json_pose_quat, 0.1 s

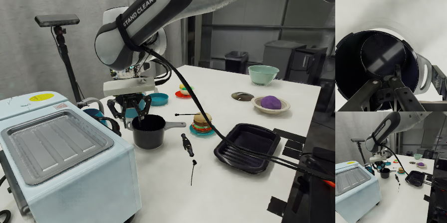R 723 76 86, -2 0 -100, 72 70 -1, 44. Camera 294 502 435, 50 -74 -46, -84 -55 -3
{"arm": {"position": [0.723, 0.076, 0.086], "rotation": [0.008, -0.390, -0.921, 0.004], "gripper": 0.044}}

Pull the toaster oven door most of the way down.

{"arm": {"position": [0.725, 0.074, 0.086], "rotation": [0.004, -0.383, -0.924, 0.002]}}
